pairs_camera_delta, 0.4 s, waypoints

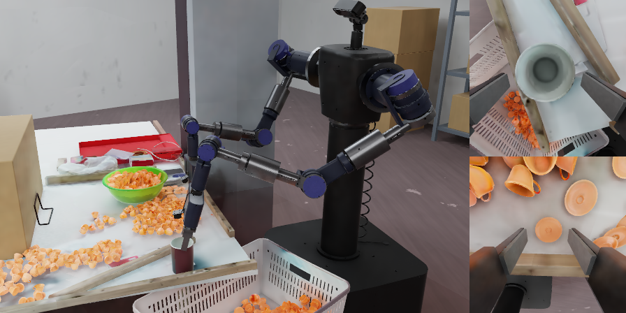R -175 170 2106, 0 94 34, -35 -32 88, 52. L -163 268 1581, -25 91 32, -8 -35 93, 90. Camera 913, 0 -94 -34

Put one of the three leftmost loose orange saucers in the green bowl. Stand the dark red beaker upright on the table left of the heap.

R: position x=+1 y=+17 z=+5 rotation rx=+0.0 ry=+0.5 rz=+0.1 grip=-1 | L: position x=-9 y=+33 z=+12 rotation rx=-0.1 ry=+0.0 rz=+0.0
